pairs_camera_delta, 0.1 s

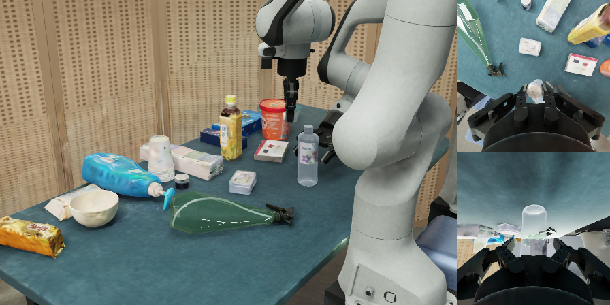R 224 13 1473, -62 67 -41, 71 27 -65, 85. L 160 -103 1401, -1 92 40, 7 -40 92, 30. Camera 654, 0 -92 -38

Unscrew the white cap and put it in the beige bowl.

R: position x=+1 y=-13 z=-3 rotation rx=-0.3 ry=-0.2 rz=+0.3 grip=+1 | L: position x=-86 y=+29 z=-29 rotation rx=-1.1 ry=+13.0 rz=+4.9 grip=-30
